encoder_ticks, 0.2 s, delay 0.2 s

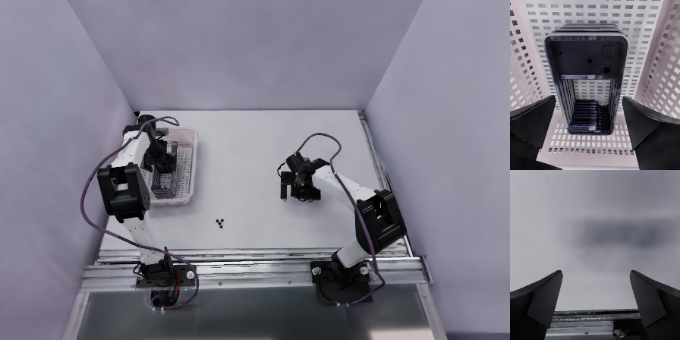R joints 27 90 60 -47 8 31, 259 -175 65, 26 -1 -96, -7 -100 -1, 91. L joints 8 114 94 -56 1 5, 398 359 85, 23 2 -97, 5 -100 -1, 91. Camera -158 5 961, 52 -2 -85, -3 -100 1
2356,3071,2732,1515,2136,2397,91,2137,3345,3119,1405,2058,2102,91

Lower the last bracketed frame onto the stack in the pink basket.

2356,3071,2732,1515,2136,2397,92,2136,3347,3274,1258,2055,2101,92
